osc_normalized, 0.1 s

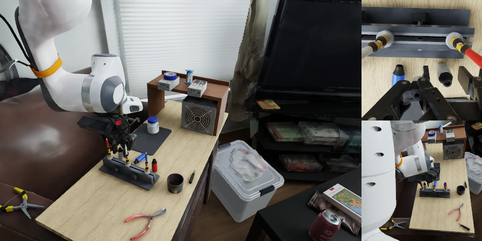R 507 -4 255, 0 -1 -100, 4 100 -1, 45. Camera 45 -392 744, 81 29 -52, 36 -93 4

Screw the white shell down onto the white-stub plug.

[0.000, 0.000, 0.000, 0.000, 0.000, 0.000, -0.01]
